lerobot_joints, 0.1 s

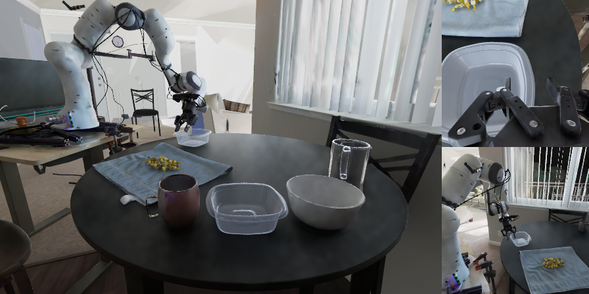R joints 17 44 21 -107 -48 105 -4, 454 177 56, -7 -71 -70, -96 23 -14, 60. Camera 1003 -863 313, -29 91 -29, 95 30 0
{"j1.pos": 16.6, "j2.pos": 44.2, "j3.pos": 20.9, "j4.pos": -107.2, "j5.pos": -48.0, "j6.pos": 104.8, "j7.pos": -4.0, "grip.pos": 68}

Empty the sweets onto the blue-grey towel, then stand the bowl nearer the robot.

{"j1.pos": 17.1, "j2.pos": 38.6, "j3.pos": 23.7, "j4.pos": -106.7, "j5.pos": -43.8, "j6.pos": 98.7, "j7.pos": -6.6, "grip.pos": 100}
